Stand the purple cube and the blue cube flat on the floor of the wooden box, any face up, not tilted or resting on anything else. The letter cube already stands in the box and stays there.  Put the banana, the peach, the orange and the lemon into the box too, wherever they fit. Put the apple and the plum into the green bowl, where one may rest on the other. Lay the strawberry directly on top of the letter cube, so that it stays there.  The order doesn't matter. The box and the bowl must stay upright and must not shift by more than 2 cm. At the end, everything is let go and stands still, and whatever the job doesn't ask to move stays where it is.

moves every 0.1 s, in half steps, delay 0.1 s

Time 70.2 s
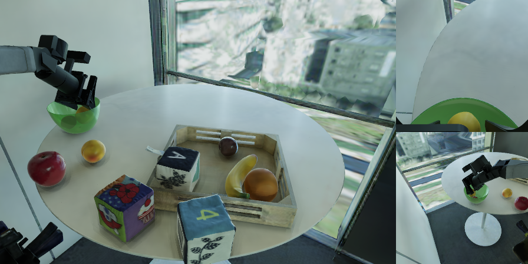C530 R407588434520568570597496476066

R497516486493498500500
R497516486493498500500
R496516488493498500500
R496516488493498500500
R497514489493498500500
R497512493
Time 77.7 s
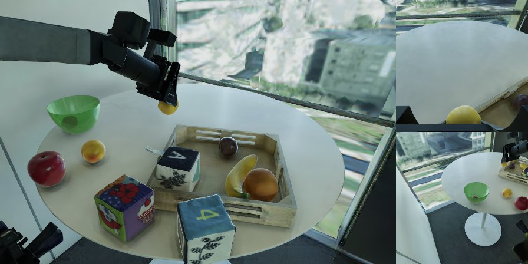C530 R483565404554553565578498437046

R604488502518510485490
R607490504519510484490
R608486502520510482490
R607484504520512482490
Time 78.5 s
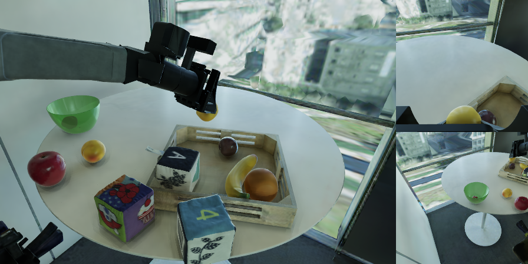C530 R510566395567544561568498427046

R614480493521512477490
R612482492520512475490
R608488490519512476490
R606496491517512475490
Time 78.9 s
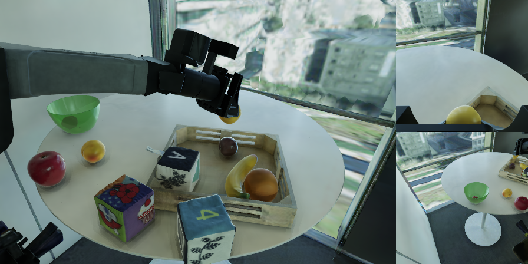C530 R524566391573537557562499422046

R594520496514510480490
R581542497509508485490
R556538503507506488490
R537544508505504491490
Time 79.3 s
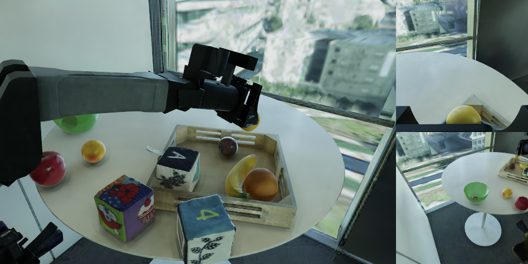C530 R535571389577532554558499419046

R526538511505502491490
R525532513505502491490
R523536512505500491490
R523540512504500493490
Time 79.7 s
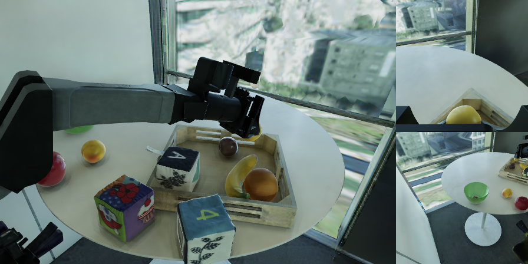C530 R537577388577535554558498418046

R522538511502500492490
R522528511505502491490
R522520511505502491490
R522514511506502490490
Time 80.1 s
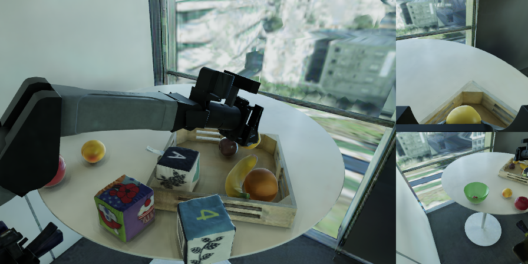C530 R537583388576537553558498418046

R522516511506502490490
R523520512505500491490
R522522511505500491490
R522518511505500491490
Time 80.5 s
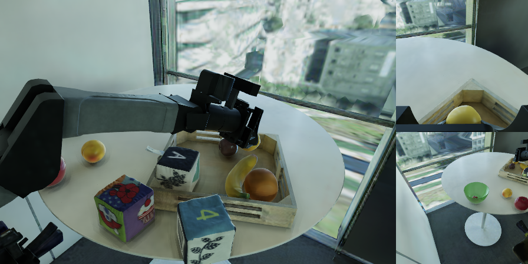C530 R537585389576538553558498418046

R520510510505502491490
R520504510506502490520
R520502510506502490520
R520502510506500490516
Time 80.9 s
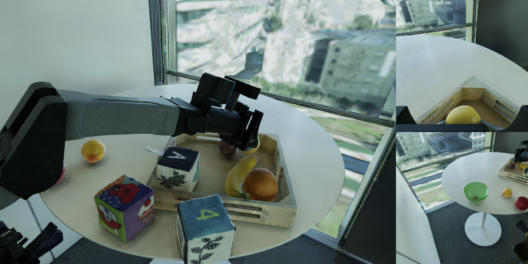C530 R537586389576538553558498418058

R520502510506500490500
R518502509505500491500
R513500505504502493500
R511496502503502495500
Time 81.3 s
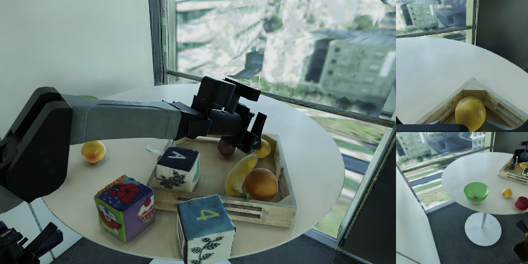C530 R538587390577536553558498418066

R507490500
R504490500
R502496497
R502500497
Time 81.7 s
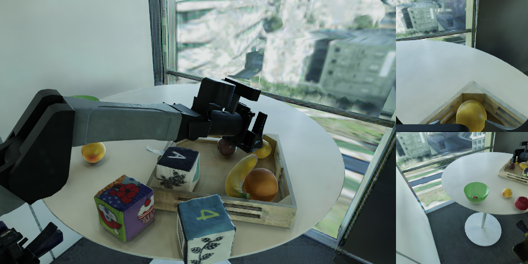C530 R539586390578533554557498418066

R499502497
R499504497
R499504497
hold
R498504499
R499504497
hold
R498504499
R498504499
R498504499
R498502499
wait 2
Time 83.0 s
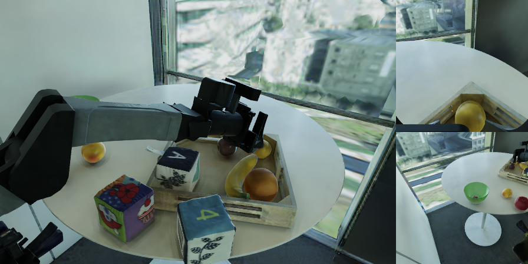C530 R540586390578533553557497418066

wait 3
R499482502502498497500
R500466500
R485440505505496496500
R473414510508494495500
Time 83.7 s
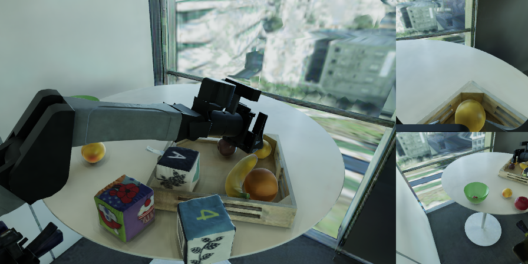C530 R539587390578534553557497418066

R448406513504488500500
R425398520504484505500
R406408525503478511500
R392432533501476514500
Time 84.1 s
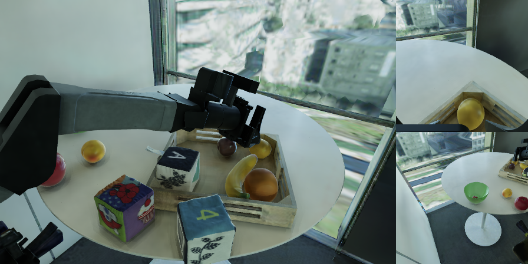C530 R535580389576536554559498419066

R383460535498474520500
R381482531496474523500
R382492525495474525500
R385490520493476524500
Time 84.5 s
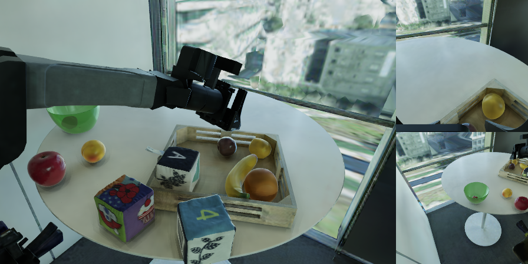C530 R521575393566543561568501426066

R385478517494478522500
R384468519496478519500
R384464519498478520500
R383466521499478518483
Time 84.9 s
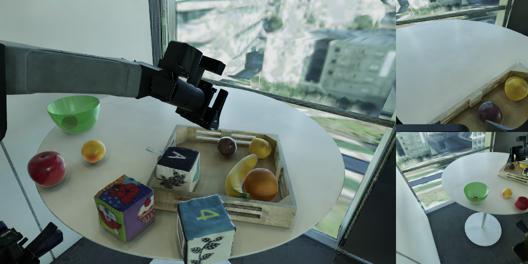C530 R507576396555553565574505433066

R384470519496478519483
R384476514496478519494
R382478513494478517507
R382478511494480517500
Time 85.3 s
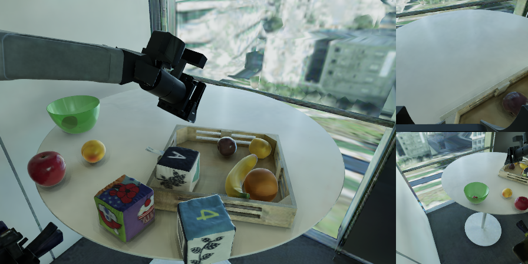C530 R492575399544559568580508441050

R384476510494480517500
R384474510495480516500
R384474510493480515500
R385474508493480515500
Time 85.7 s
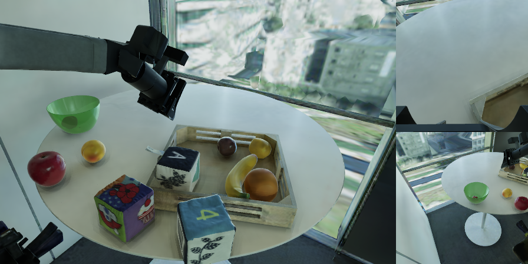C530 R478575402533565569585512448049

R385474508493480515500
R385472508493482515500
R390466509495482513500
R390460509496482511500
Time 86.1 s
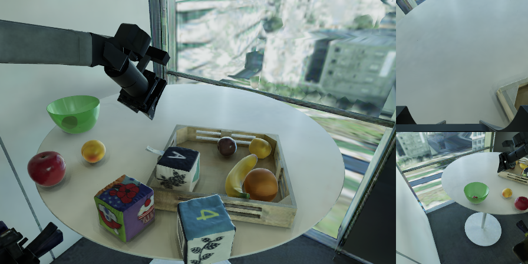C530 R463577404522571566588514455049

R391452511498482511500
R394448513499482509500
R394448513500482507500
R394450513500484507500
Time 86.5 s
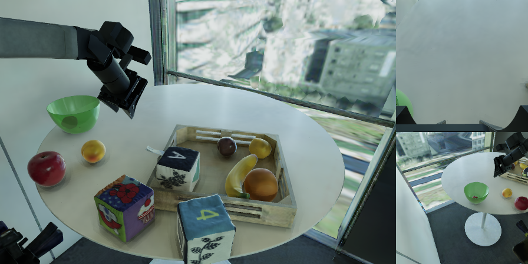C530 R448577407513576564591516463049

R395456512498484508500
R396458510498484508500
R397460513498484508500
R399476509495484509500
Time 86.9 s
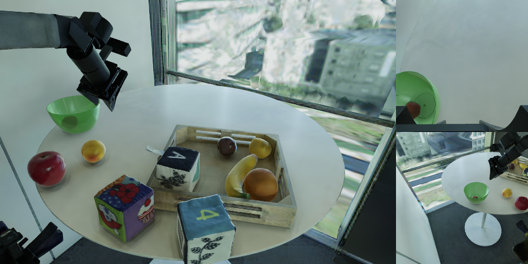C530 R433572410505578563594517471049

R397488508492484509500
R395500507490484508500
R396512506488484509500
R402518504486486508500
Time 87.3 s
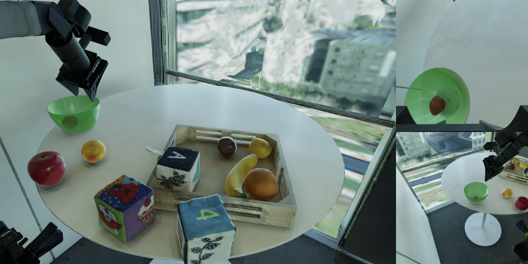C530 R419568412499578563596518479049

R416514503489488507500
R431512503490492505500
R453510497492496505500
R462512498493496503500
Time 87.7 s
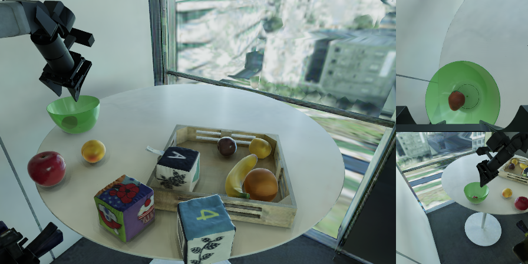C530 R406569414493581559597519485049

R466514498493498503500
R467516501493496503500
R466516503495496501500
R467516501495496501500
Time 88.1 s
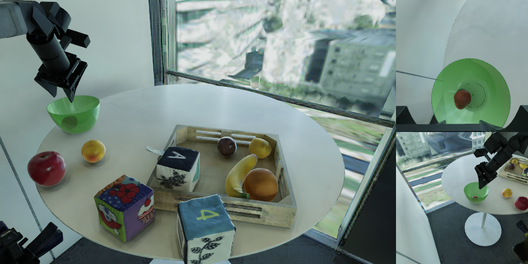C530 R403570414491582557597520486049

R469514500
R470512503
R474510505496498502500
R479508504
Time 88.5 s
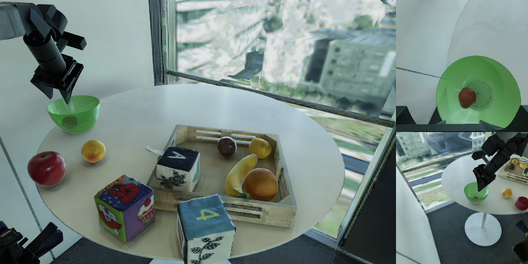C530 R400571414490583555597520488049

R485508502
R486510496
R486508496
R487506499
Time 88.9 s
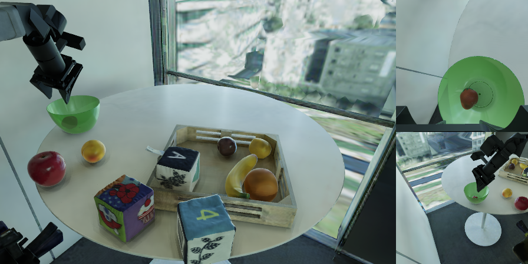C530 R399571415490583555597520488049

R487506499
R489506498
R494506499
R498506499
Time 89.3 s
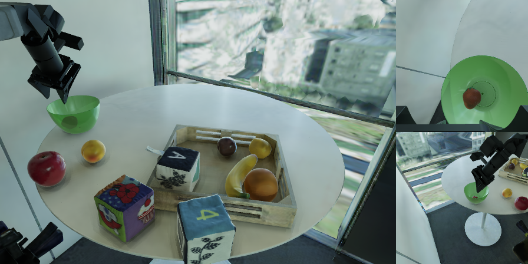C530 R397571415489583555597520488049

R503506499
R503506499
R503506499
R503506499
R501504498
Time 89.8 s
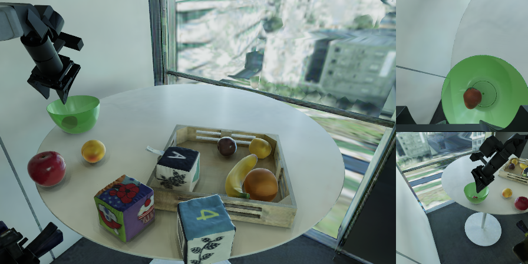C530 R397572415489583555597520488049

hold
hold
R501496503
R501494503
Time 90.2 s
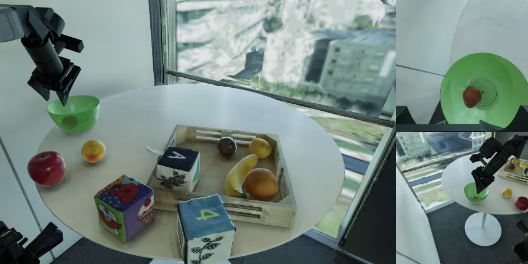C530 R397573414489584554597520488049

R501494503
R501494503
R501494503
R499494502
R499496502
R499496502
R501496503
R508504530511496497500
R514514555519494495500
R515538568520492493500
R516556566516490493500
R515546549510492495500
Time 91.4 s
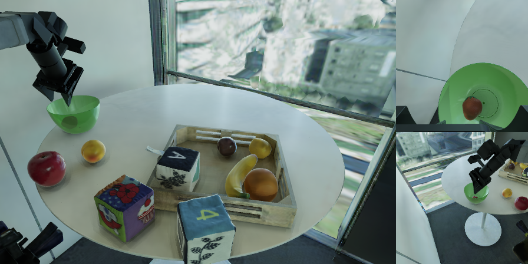C530 R397577420489581558598520491049

R512540531505496496500
R511530516501498498500
R509524512501498498500
R508528510498498499500
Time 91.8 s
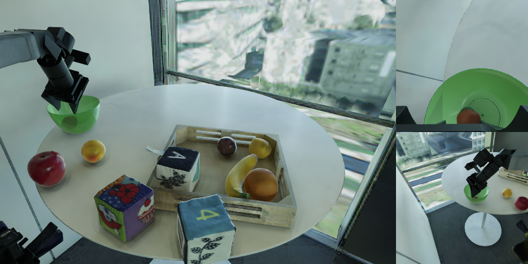C530 R398585424488581557598519494049

R509530505
R508526502498500499500
R509520501497500498500
R509518501
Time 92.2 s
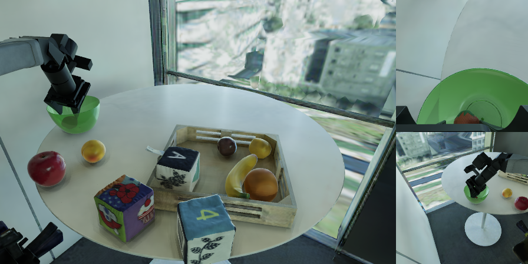C530 R398589424488582556598519494049

R509518501498500499500
R508520498
R508520498
R508518498496500500500
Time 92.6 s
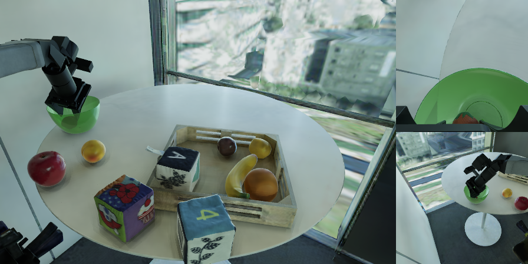C530 R398591424488582556598519494049

R508514498
R508512498
R508510495
R508506495
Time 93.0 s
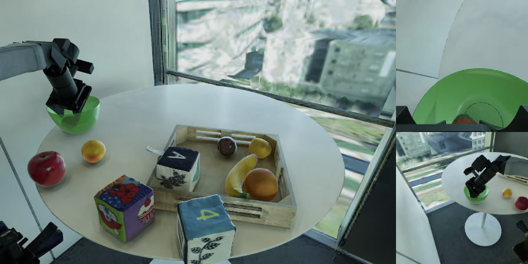C530 R398592425488582555598519494049

R508506495
R505504496
R502502497
hold
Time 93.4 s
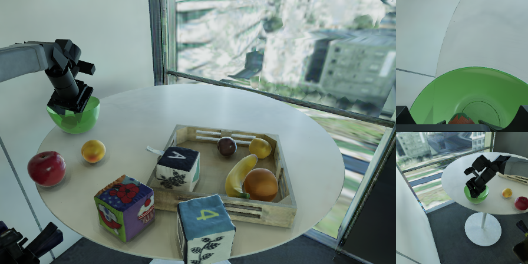C530 R399593424488583554598518493049

hold
hold
R497500501500500500476
R497500501500500500476
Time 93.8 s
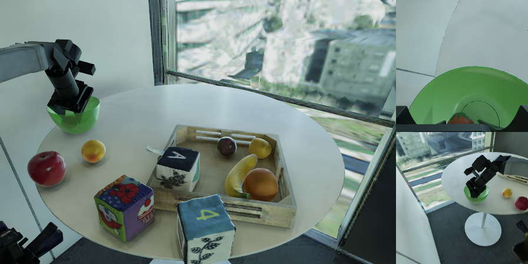C530 R399593424488583554598518493045

R497500501500500500485
R499500502501500498486
R499500502501500498486
R499500502500500500486
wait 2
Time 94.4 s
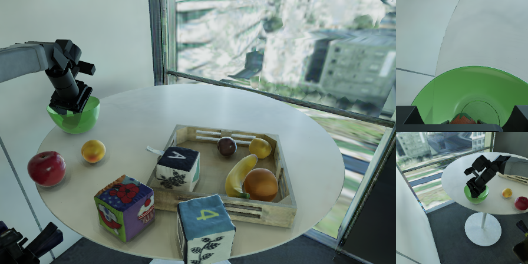C530 R399593424488583554598518493039

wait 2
R500484500503500499490
R502468501505500499490
R502424501514500499490
R501382503523500497490
R502356501527502498490
R502334504533502496490
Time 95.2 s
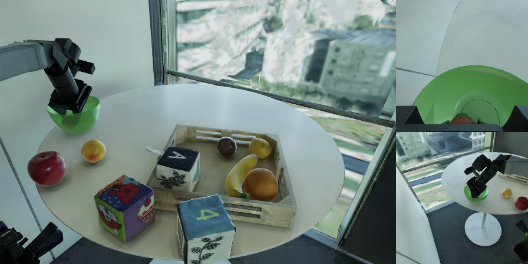C530 R399590424488583555598518494039

R519342492530506497490
R530364481523512497490
R551404465513518498490
R572432457505526499490
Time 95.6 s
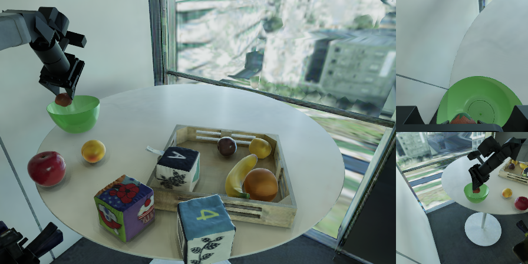C530 R400571422490576564598518495039

R586452449500532500490
R592458452502534501490
R586456454504534500490
R582452453506532501490
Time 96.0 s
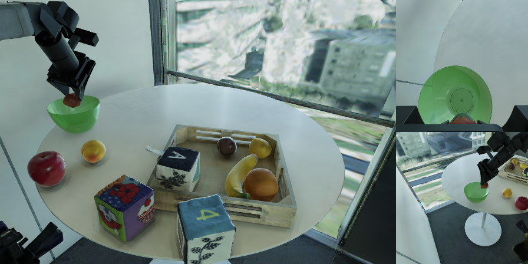C530 R412569414498580560596518480039

R580448457507532500490
R577446457508532498490
R581450455508532498490
R579454450508532498490
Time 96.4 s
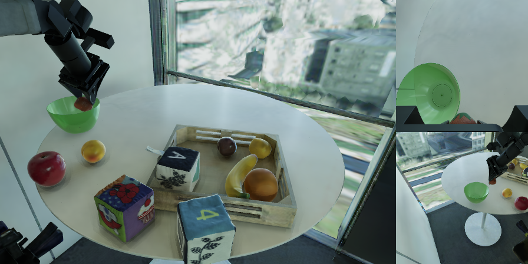C530 R425568406506582558592518466039

R581456451508532498490
R581456451511532497490
R580456452511534497490
R578456451511532497490
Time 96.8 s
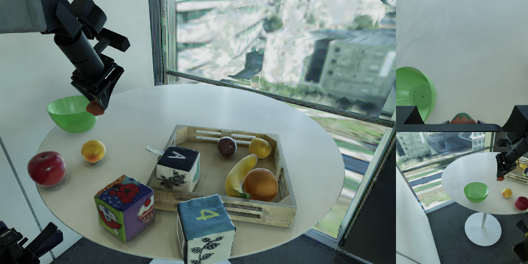C530 R437567398514583554586517452039

R580456452512532496490
R581456451512532496490
R576458450512532496490
R578458451512532496490
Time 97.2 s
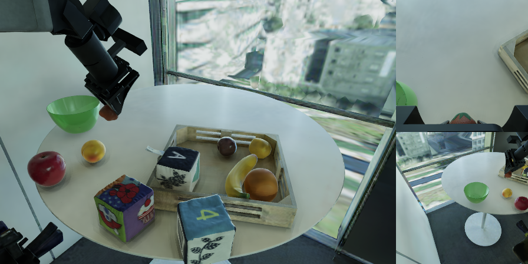C530 R449566390522583551578517439039

R578460449513532494490
R576460450513532494490
R578460449511532493490
R579458450513532494490
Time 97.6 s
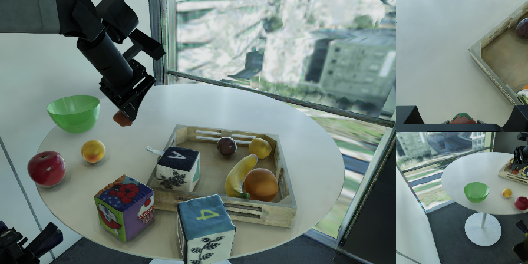C530 R461566382529583548568518429039

R578458449514530492490
R577460446512532491490
R577458446512532491490
R575458449512532491490
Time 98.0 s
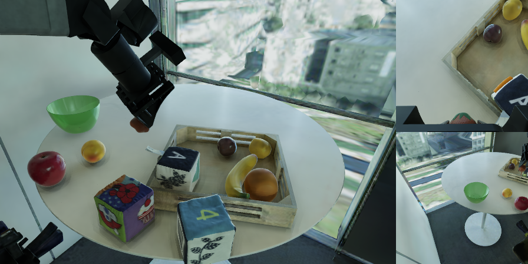C530 R474565373536582544556519419039

R575460449512530491490
R578460449513532489490
R575472452512530491490
R570484458509528493490
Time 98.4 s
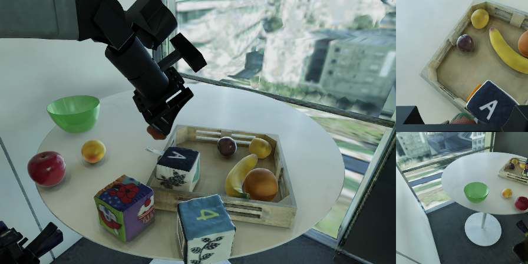C530 R485564365543581540544520412039

R552490471508522495490
R535506484504514498490
R524518496502510501490
R518528501499508502490
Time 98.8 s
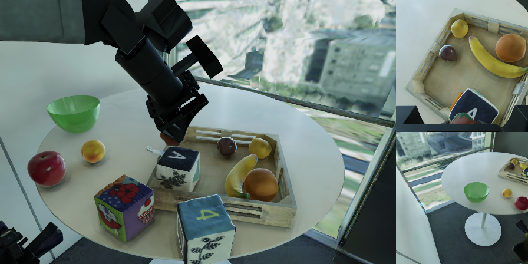C530 R492565359547581536535520409039

R516528500499506502490
R517518499500506500490
R515510498503506499490
R515502498504506498490
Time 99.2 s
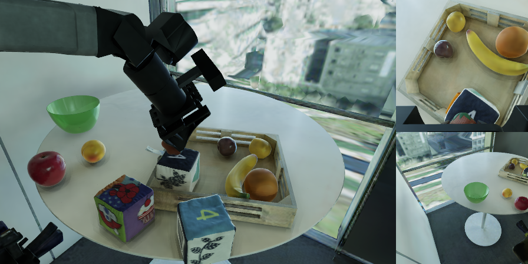C530 R493570359544583533534519408039

R514504499504506498490
R514510499501506498490
R512516500
R512516500500504500490
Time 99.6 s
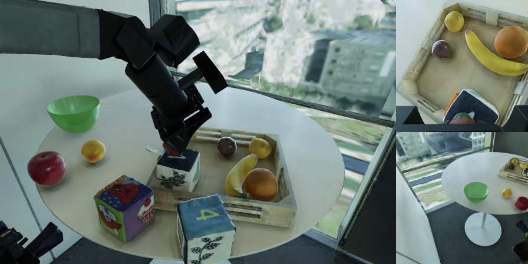C530 R493571359544583533533519408039

R512508500
R510504499
R510500499504504498517
R510498499504504498517
